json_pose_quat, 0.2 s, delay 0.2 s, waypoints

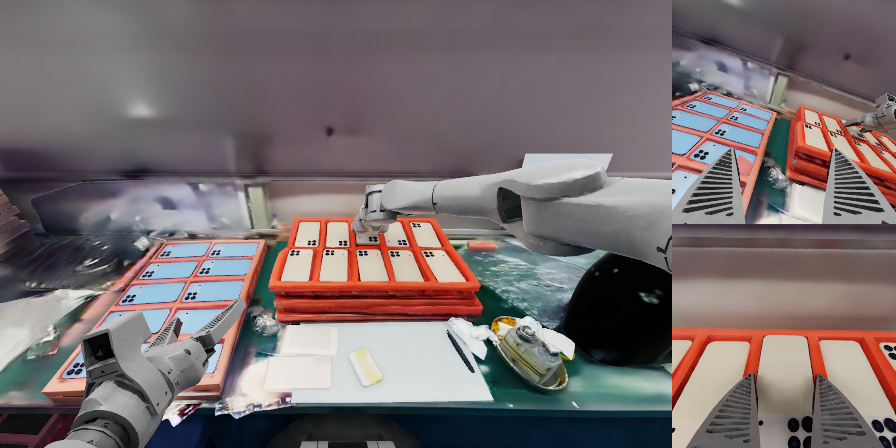R 670 -82 144, 72 -1 -70, -1 -100 0, 77. L 218 264 260, 93 1 -36, 12 -95 30, 119. Base. Camera -118 26 676, 84 0 -54, 0 -100 0
{"right": {"position": [0.670, -0.082, 0.144], "rotation": [0.004, 0.921, -0.006, 0.390], "gripper": 0.077}, "left": {"position": [0.218, 0.264, 0.260], "rotation": [0.089, 0.812, 0.136, 0.560], "gripper": 0.119}, "base": [0.000, 0.000, 0.000]}

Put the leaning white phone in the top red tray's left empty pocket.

{"right": {"position": [0.670, -0.082, 0.143], "rotation": [0.001, 0.921, -0.005, 0.389], "gripper": 0.090}, "left": {"position": [0.218, 0.264, 0.261]}, "base": [-0.001, 0.000, 0.000]}
